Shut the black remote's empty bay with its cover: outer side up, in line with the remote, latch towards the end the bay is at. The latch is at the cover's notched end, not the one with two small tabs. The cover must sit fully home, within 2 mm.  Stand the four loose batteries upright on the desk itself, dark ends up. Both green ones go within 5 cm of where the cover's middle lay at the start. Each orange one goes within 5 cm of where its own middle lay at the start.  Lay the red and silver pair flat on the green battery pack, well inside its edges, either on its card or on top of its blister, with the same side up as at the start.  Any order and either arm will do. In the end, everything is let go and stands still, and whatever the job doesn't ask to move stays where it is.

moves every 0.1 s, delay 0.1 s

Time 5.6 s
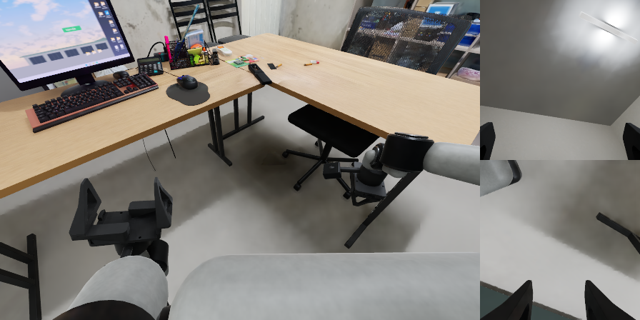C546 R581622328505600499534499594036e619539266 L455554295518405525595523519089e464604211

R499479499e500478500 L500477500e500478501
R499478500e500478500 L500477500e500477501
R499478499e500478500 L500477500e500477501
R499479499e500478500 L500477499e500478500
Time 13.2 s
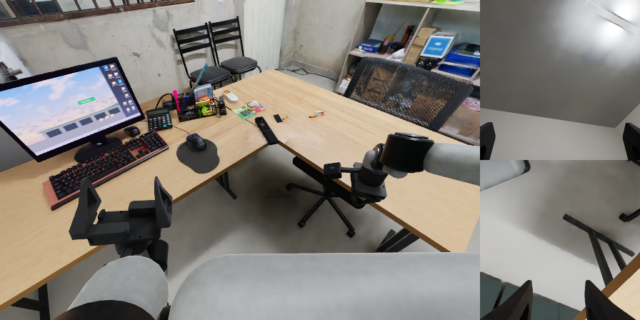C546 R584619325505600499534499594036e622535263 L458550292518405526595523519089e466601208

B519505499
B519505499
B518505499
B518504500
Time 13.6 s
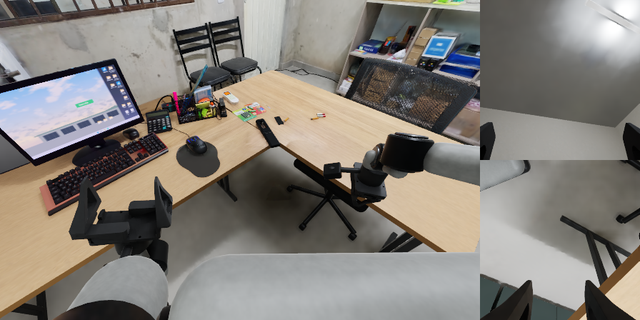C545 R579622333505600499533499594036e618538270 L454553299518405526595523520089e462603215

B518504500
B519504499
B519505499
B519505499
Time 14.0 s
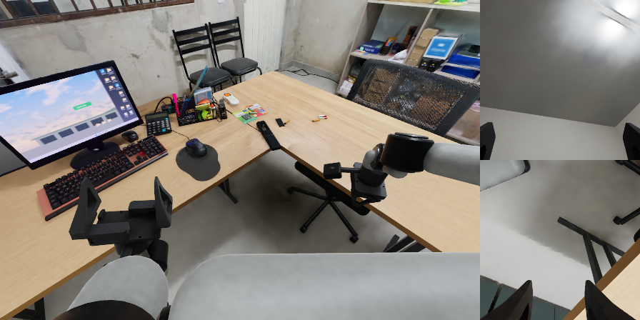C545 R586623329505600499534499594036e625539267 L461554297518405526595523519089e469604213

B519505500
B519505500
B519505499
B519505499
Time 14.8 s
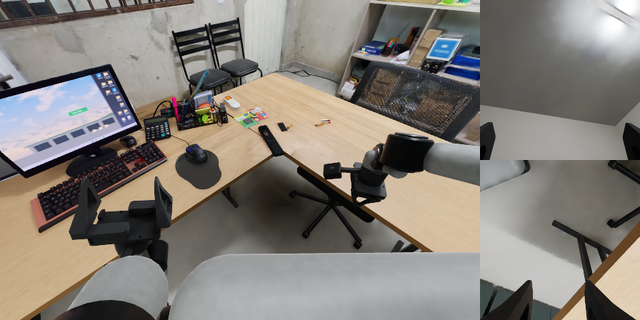C546 R581624329505600499534499594036e620540267 L456555296518405526595523519089e464606212

B519505499
B519505500
B518504500
B518504499
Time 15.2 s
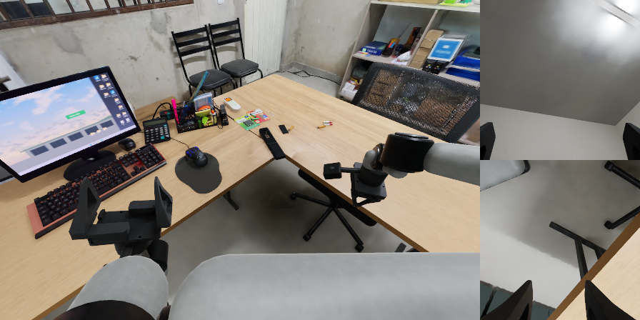C546 R579624325505600499536499593036e616540262 L452555294518405525596523517089e459605210

B518504499
B519505499
B519505500
B519505500
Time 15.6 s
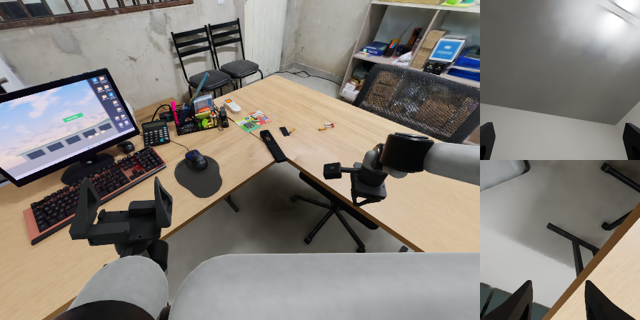C545 R579624330505600499534499594036e617540267 L453555297518405526596523519089e461606213

B519505499
B519505499
B519505499
B519505499
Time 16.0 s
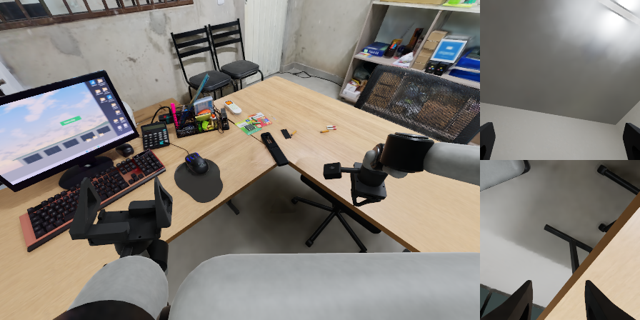C545 R583624329505600499534499594036e621541266 L457556297518405526596523519089e465606213

B519505500
B519505500
B519505499
B519505499
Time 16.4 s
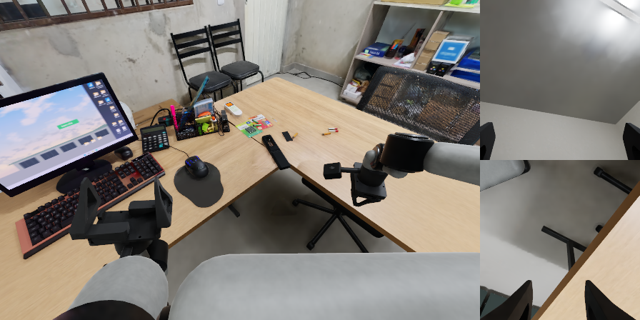C546 R580624329505600499534499594036e618540266 L454555297518405526595523519089e462605213

B519505499
B519505500
B518504500
B518504499
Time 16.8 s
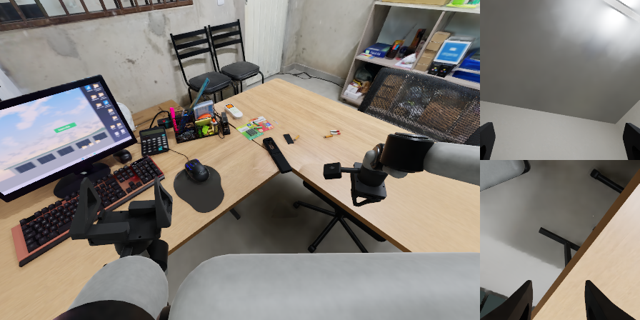C546 R579627330505600499534499594036e617543267 L453558297518405526595523519089e461609213

B518504499
B519505500
B519505500
B519505500
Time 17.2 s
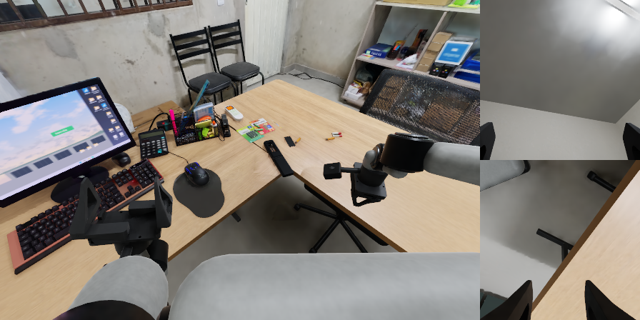C546 R581624326505600499533499594036e620540264 L456555293518405526595523519089e464606209

B519505499
B519505499
B519505499
B519505499
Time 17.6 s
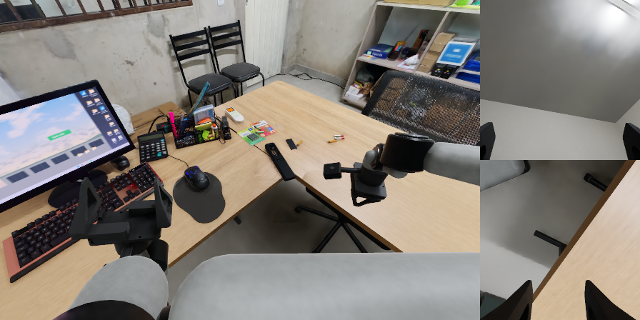C546 R580624328505600499534499594036e618540265 L454555295518405526596523519089e462606211

B519505500
B519505500
B519505499
B519505499
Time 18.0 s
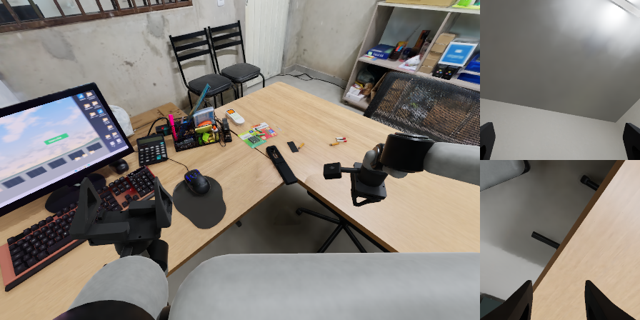C546 R579624328505600499534499594036e618540265 L454555295518405526595523519089e462605211

B519505500
B518505500
B518504499
B518504499
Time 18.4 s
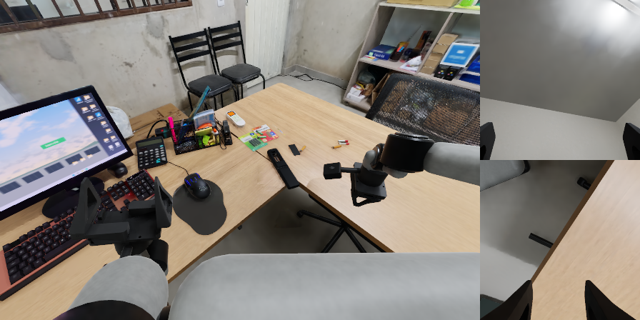C545 R582625328505600499533499594036e621542266 L457557294518405526595523520089e466607210

B519504499
B519505500
B519505500
B519505499
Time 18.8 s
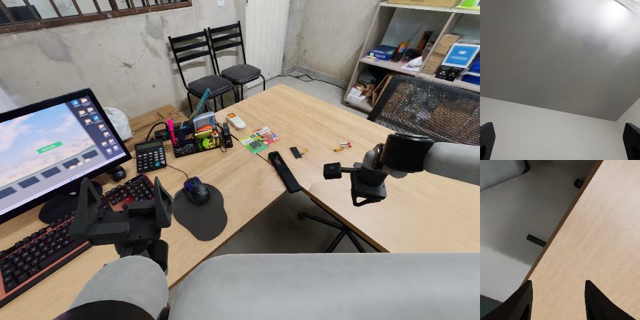C546 R581624326505600499535499594036e618540263 L454555295518405525596523518089e461605211

B519505499
B519505499
B519505499
B519505499
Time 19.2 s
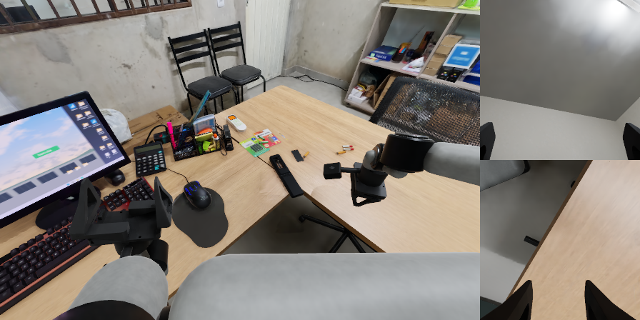C546 R580624326505600499535499594036e617540263 L453555295518405525596523518089e461606211

B519505500
B519505500
B519505500
B518505499
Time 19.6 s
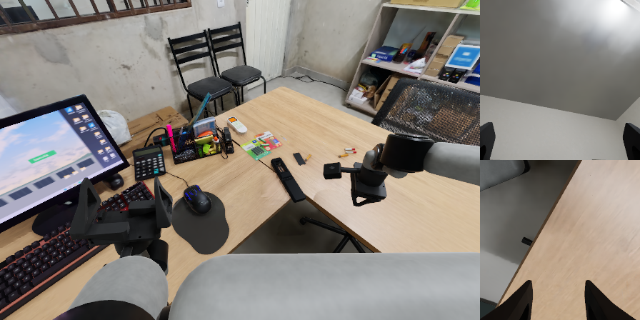C546 R582623328505600499533499594036e621540265 L457555294518405526595523520089e466605210

B518505499
B518504499
B519504500
B519504500
